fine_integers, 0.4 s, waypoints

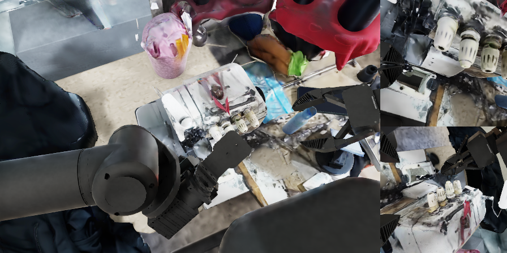R 248 -211 178, 27 75 -60, 94 -33 1, 73. L 260 -3 96, 31 -33 -89, -92 -35 -19, 0. Camera 149 74 698, 33 -14 -93, -39 -92 0
24782,-21142,17779,-19760,-14065,-10010,7333,26015,-259,9580,24187,-17310,6932,0

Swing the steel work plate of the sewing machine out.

24191,-15791,12177,-19919,-12990,-10945,7438,24321,5666,9522,23698,-17895,6908,52
